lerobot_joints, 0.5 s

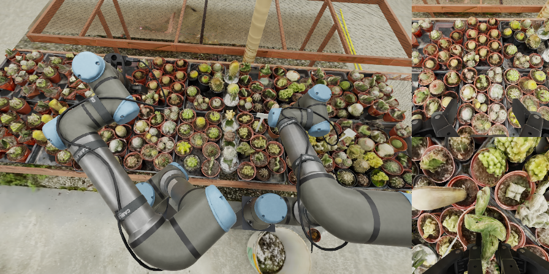R joints -90 -82 -122 -61 97 44, 422 -370 884, 10 10 -99, -68 -72 -14, 22. L joints -46 -54 -110 -85 72 39, 376 329 1133, 49 1 -87, 1 -100 0, 88. Camera -134 4 1767, 46 2 -89, 7 -100 2
{"right_j1.pos": -90.0, "right_j2.pos": -81.8, "right_j3.pos": -122.1, "right_j4.pos": -60.9, "right_j5.pos": 97.4, "right_j6.pos": 43.5, "right_grip.pos": 25, "left_j1.pos": -45.9, "left_j2.pos": -53.9, "left_j3.pos": -109.8, "left_j4.pos": -84.9, "left_j5.pos": 71.9, "left_j6.pos": 39.5, "left_grip.pos": 100}

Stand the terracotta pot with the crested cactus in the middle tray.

{"right_j1.pos": -90.0, "right_j2.pos": -84.1, "right_j3.pos": -125.0, "right_j4.pos": -55.7, "right_j5.pos": 97.4, "right_j6.pos": 43.6, "right_grip.pos": 0, "left_j1.pos": -45.9, "left_j2.pos": -53.9, "left_j3.pos": -109.8, "left_j4.pos": -84.9, "left_j5.pos": 71.9, "left_j6.pos": 39.5, "left_grip.pos": 100}
